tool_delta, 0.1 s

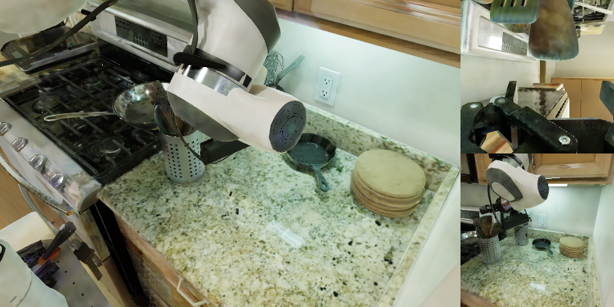R -92 358 607, -49 32 81, -86 0 -52, 88. Camera 706, 0 67 75, 100 0 0

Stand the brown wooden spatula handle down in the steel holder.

R499503498500502500499
